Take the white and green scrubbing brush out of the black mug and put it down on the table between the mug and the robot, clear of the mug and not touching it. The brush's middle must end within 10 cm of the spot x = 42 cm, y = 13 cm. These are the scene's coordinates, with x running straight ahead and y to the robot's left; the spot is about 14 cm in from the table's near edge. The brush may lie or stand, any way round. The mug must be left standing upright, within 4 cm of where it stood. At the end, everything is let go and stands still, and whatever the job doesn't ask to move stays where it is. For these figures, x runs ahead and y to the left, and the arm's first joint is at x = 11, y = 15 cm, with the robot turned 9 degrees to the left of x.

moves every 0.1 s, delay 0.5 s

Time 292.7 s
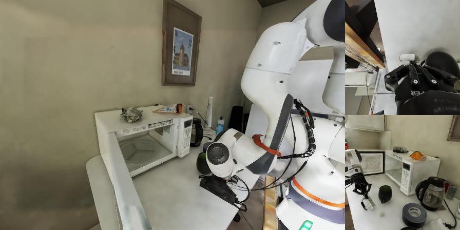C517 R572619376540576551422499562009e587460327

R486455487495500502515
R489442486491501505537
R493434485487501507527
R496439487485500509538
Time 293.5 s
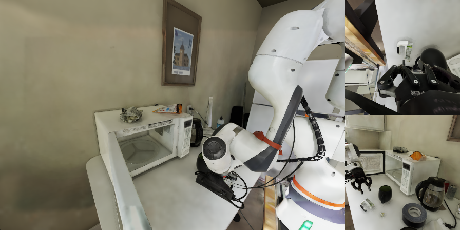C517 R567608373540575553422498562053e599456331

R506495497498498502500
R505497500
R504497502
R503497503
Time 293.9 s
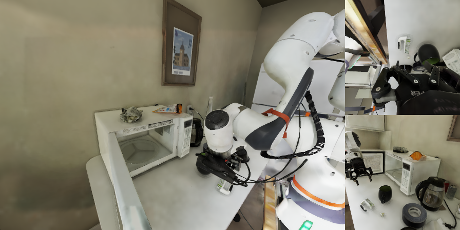C517 R564595371536582544423500564087e625456348

R502497502
R501498501
hold
hold
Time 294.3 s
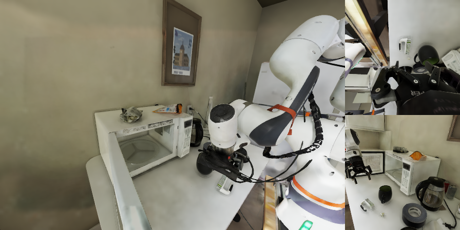C517 R565593369533585542422499563088e632457351

hold
hold
hold
hold
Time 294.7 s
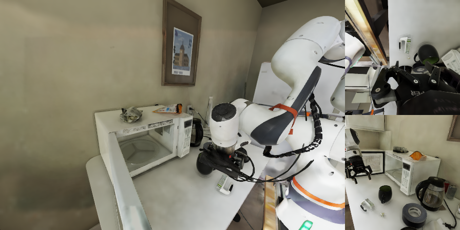C517 R565593370533585542422499562088e634457351

hold
hold
hold
hold
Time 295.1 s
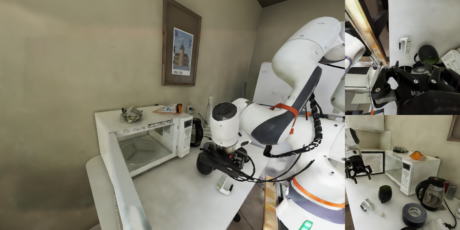C517 R565593369532585542422499562088e635458351

hold
hold
hold
hold
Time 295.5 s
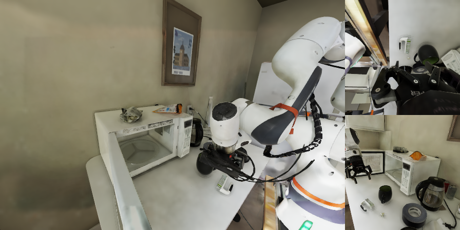C517 R565593369532585542422499562088e635458351

hold
hold
hold
hold
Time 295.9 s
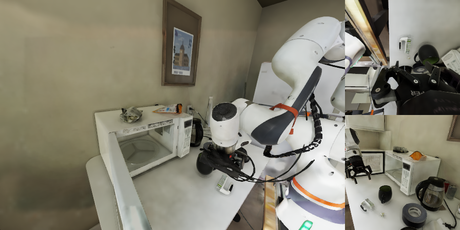C517 R566593369533585542422499562088e635458351

done
